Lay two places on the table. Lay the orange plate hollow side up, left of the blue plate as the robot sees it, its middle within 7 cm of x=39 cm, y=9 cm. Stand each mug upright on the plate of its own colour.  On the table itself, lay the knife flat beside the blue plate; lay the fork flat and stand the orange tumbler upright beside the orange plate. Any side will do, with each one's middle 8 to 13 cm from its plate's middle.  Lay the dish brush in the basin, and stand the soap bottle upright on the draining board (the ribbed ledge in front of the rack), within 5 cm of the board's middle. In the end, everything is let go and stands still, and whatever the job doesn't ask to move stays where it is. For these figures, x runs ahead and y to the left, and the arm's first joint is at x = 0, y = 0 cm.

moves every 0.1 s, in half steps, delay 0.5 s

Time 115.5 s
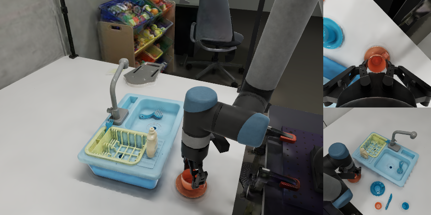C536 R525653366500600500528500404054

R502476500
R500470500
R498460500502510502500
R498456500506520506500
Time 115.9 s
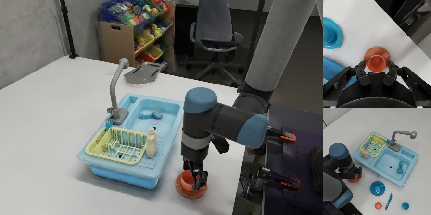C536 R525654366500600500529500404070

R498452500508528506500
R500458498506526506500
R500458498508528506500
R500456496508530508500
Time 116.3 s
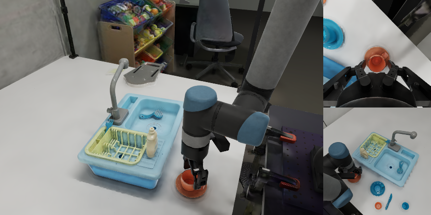C536 R525652366501600500528500404070

R498452496508534508500
R498460496506528508500
R498458496506530508500
R500456496508532508500
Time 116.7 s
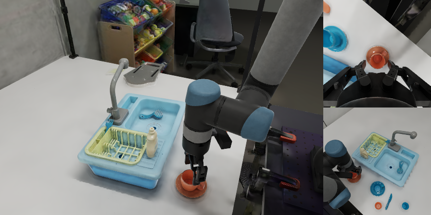C536 R525647366499600502519502402070

R500452496508534508500
R500460496508530506500
R500458496508530506500
R500456496508532506500
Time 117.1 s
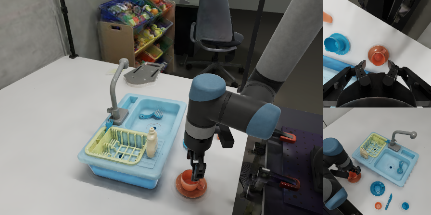C536 R525643366497600505507505400070

R500454496508534508500
R500460496506528506500
R500458496506530506500
R498456496508532506500
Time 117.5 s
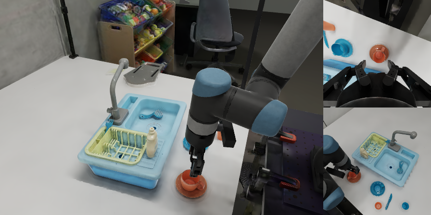C536 R525638367494599509492509401070

R498454496508534508500
R498460496508528508500
R498458496508530508500
R498456496508530508500
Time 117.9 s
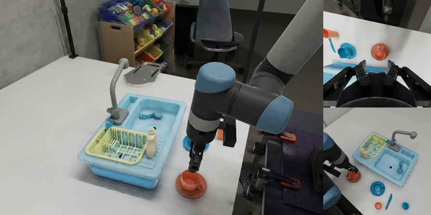C536 R525633367493599513478511403070

R498452496508534508500
R498458496508528506500
R498456496508530508500
R498454496508532508500
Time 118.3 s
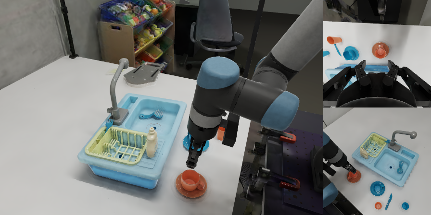C536 R525628367493598517465513407070

R496452496508534508500
R496458496506528508500
R496456498508530508500
R496454498508532508500
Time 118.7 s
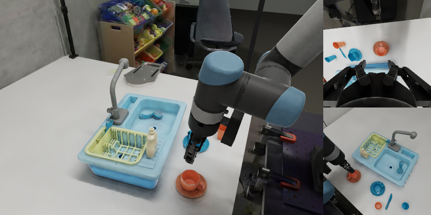C536 R526624367493598521453515413070

R498452498508534508500
R498458498508528506500
R498468496506520506500
R498478496504512504500
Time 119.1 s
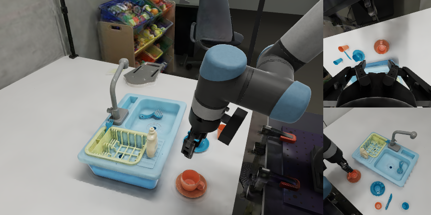C536 R526619367493597524441516421070

R496486496502506502500
R496490496
R496494496
R496494496
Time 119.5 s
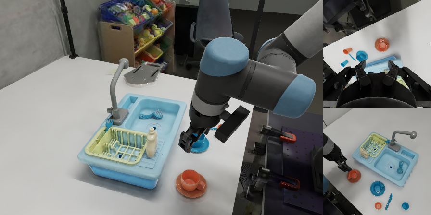C536 R526614367494596528431516430070

R498496496
R498496496
hold
hold
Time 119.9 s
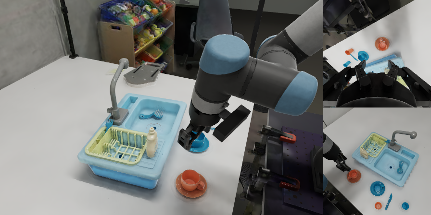C536 R526613367495595529428517433070

hold
hold
hold
R490500508500502500500
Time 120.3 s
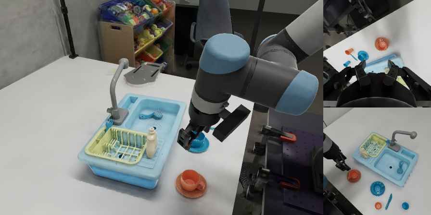C536 R525612367494595530428517433070

R462494521502508502500
R417488542504518502500
R368482567506528504500
R320482588508540506500
R284486603508546508500
R261494613510552510500
R312500588508542508500
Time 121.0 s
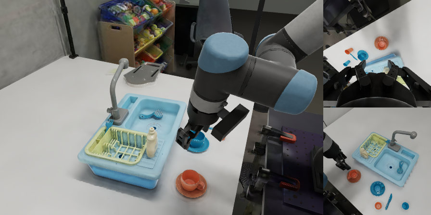C536 R523611367494595530427516433070

R312510586510542508500
R318520582510542508500
R320526578510540508500
R338530570510538508500
